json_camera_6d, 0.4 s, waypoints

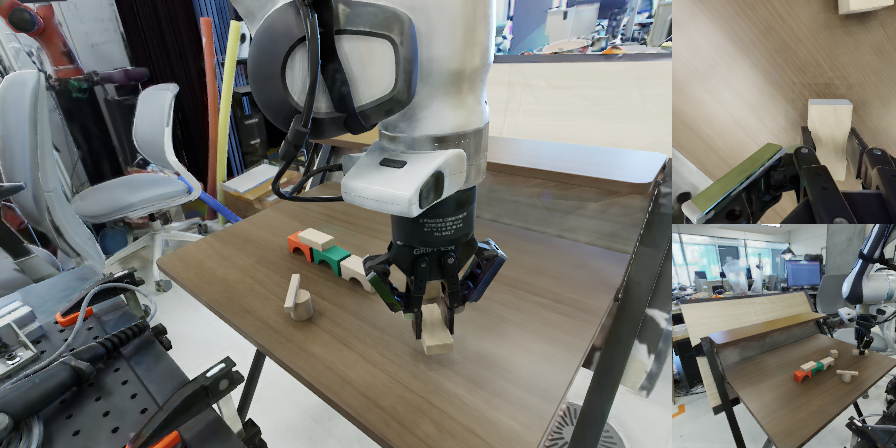R 103 106 412, 12 88 47, 99 -13 0, 29. Camera 334, -10 -89 -45
{"arm": {"position": [0.103, 0.106, 0.412], "rotation": [-0.061, -0.462, 0.885, 0.991, -0.132, -0.001], "gripper": 0.029}}

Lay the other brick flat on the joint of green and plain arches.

{"arm": {"position": [0.036, 0.030, 0.512], "rotation": [-0.565, -0.318, 0.762, 0.820, -0.326, 0.472], "gripper": 0.000}}
